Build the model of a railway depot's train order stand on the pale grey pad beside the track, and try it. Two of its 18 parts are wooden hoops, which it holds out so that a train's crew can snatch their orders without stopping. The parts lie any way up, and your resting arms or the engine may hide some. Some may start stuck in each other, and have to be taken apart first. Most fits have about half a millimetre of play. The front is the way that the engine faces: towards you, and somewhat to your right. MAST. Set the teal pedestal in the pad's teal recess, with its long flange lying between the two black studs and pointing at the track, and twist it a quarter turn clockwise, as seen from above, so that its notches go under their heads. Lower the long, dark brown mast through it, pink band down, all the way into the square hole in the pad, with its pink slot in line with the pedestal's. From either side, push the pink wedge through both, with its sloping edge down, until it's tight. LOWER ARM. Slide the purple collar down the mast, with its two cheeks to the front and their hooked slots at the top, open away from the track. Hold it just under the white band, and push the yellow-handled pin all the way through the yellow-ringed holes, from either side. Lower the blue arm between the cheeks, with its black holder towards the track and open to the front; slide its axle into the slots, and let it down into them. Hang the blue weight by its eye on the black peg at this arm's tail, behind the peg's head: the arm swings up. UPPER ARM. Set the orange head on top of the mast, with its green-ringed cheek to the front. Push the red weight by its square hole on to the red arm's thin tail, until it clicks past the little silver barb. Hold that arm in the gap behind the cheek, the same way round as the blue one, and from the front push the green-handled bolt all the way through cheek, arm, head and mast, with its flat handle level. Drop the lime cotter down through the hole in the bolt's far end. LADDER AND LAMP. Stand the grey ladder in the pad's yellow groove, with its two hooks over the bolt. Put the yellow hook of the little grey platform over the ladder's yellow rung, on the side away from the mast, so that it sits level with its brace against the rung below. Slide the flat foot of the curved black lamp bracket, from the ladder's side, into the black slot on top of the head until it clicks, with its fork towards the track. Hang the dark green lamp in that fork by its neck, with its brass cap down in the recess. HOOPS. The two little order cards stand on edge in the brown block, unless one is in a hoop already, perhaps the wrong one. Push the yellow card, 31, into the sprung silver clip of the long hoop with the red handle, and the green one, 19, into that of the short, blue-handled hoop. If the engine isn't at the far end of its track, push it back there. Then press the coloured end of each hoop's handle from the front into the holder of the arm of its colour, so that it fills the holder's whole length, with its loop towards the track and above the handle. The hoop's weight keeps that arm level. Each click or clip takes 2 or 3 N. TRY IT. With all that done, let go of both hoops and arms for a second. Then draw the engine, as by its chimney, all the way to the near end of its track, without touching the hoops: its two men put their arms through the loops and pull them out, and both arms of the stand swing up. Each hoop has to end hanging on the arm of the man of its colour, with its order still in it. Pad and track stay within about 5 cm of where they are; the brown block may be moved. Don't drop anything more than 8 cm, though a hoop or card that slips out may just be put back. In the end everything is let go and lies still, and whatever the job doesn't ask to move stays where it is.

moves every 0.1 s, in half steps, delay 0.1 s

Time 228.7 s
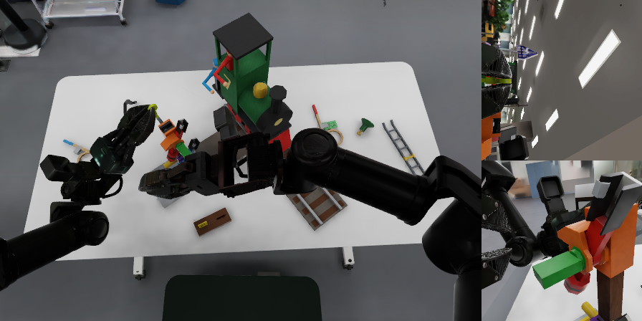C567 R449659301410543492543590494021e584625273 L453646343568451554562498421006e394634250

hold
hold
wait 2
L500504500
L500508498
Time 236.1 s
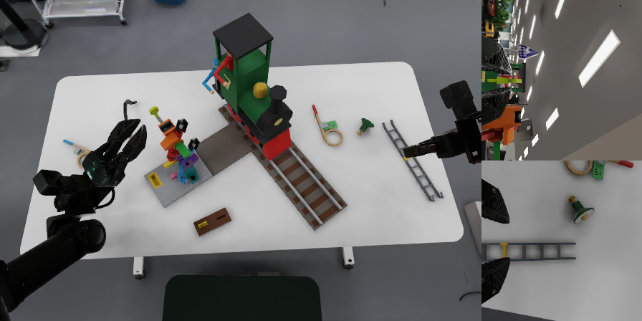C567 R619703345486594533594502535046e618606253 L446653338568451554561498421018e396641241

R511524506501498496500
R509526504
R506522501
R508518502
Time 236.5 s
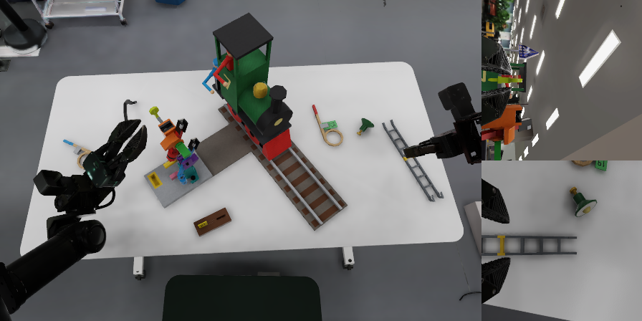C567 R621706347487593533593500536046e616607254 L446653338568451554561498421018e396642241

R505518503
R507518504
R505518503500500498500
R504514499e496514497
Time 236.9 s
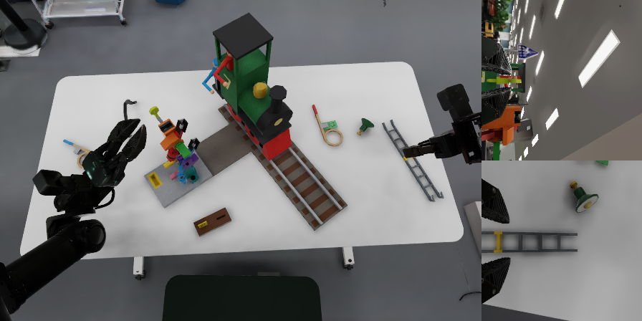C567 R622709348487593533593500536046e614609256 L446653338568451554561498421018e396642241

R503508496
R498504498
hold
hold
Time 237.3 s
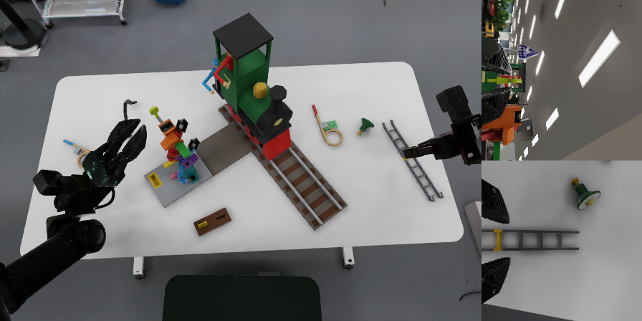C567 R622710348488593533594499535046e614610256 L446653338568451554561498421018e396642241

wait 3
R499510504
R498520508498500500500
R496522507
R496520507496502501500
R499512504
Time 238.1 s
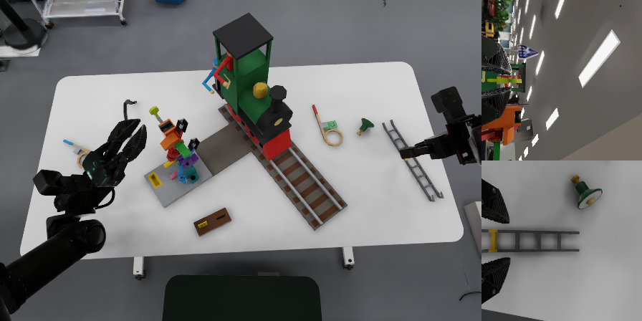C567 R621714349488594532594500535046e611612258 L446653338568451554561498421018e396642241

R499510506
R501510506
R499514504
R500514502
